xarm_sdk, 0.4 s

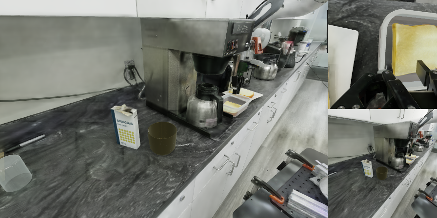R 542 -150 84, -20 23 -95, -22 94 27, 42. Camera 53 634 438, 75 -46 -48, -53 -85 -1
arm.set_servo_cartesian([542.4, -150.4, 84.0, 164.0, -7.8, -164.2])
arm.set_gripper_position(408)

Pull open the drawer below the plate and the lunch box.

arm.set_servo_cartesian([534.2, -167.7, 85.7, 170.7, -8.8, -165.1])
arm.set_gripper_position(404)
